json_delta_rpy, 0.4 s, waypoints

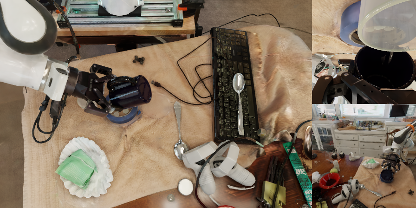R 462 50 73, -2 83 -56, -100 -2 2, 83. Camera 777 145 641, -45 0 -89, 0 100 1

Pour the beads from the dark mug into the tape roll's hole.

{"arm": {"position": {"x": 8.8, "y": 0.2, "z": 5.9}, "rotation": {"roll": 4.6, "pitch": -1.1, "yaw": -0.4}, "grip": 0.49}}
